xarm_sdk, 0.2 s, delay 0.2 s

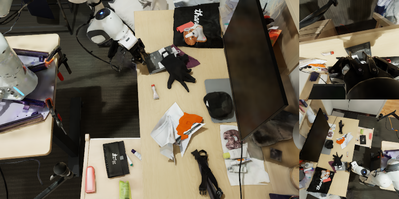R 594 109 61, 52 -13 -85, 23 97 -1, 47. Camera 524 -660 1140, 6 44 -90, 99 -10 1
arm.set_servo_cartesian([594.2, 108.6, 60.6, -179.2, 32.2, 167.0])
arm.set_gripper_position(456)

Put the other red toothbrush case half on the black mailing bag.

arm.set_servo_cartesian([498.0, -12.2, 68.3, -180.0, 29.9, 145.0])
arm.set_gripper_position(454)
